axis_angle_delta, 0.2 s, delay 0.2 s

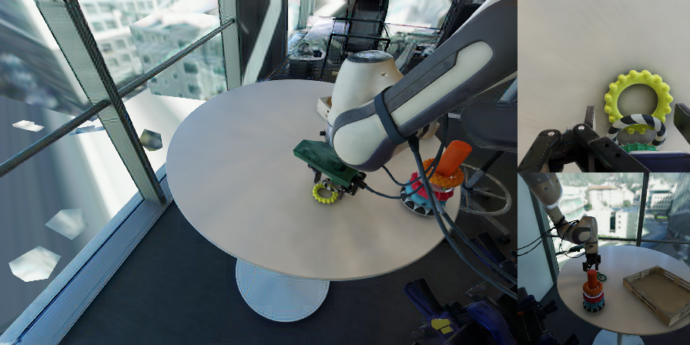R 572 133 26, 0 -1 -100, 97 26 -1, 76. Camera 283 505 537, 61 -33 -72, -48 -88 0

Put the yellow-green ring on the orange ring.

position: 0.4 0.7 -1.6; rotation: 0.54 -0.01 -0.84 1.5; gripper: 7.6
